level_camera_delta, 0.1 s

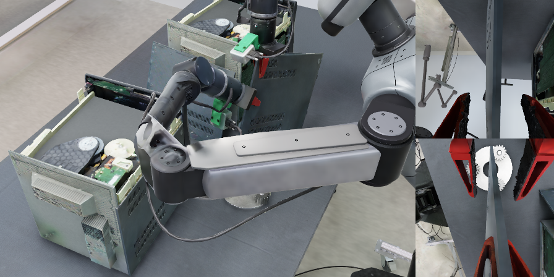R 125 671 958, -1 98 -18, -71 12 70, 4. L 102 725 928, 56 67 49, -72 10 69, 41. Camera 1015, 0 68 73, 100 0 0

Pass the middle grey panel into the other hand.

R500496500501499499496 L503502502500501499501
